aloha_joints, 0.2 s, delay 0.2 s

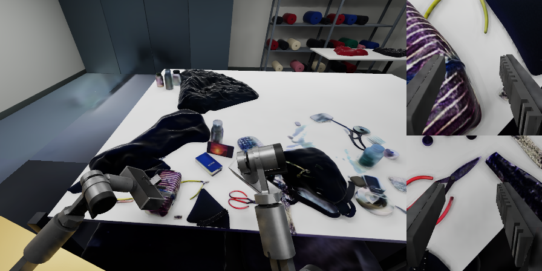R joints 134 -122 -95 -80 -52 108 47, 536 -210 203, 35 -39 -85, -76 -66 -1, 32. L joints -105 -84 133 -117 -13 84 -1, 560 150 161, 45 -42 -79, -74 -67 -6, 33. Torso joints 666. Base. Camera 140 -1 763, 79 1 -61, 1 -100 0
[-1.836, -1.459, 2.324, -2.036, -0.227, 1.475, -0.009, 0.36, 2.333, -2.129, -1.649, -1.404, -0.914, 1.878, 0.821, 0.35, 0.666, 0.000, 0.000, 0.000]

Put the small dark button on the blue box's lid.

[-1.835, -1.459, 2.324, -2.036, -0.226, 1.475, -0.009, 0.35, 2.333, -2.129, -1.649, -1.404, -0.914, 1.877, 0.821, 0.34, 0.666, 0.017, -0.010, 0.001]
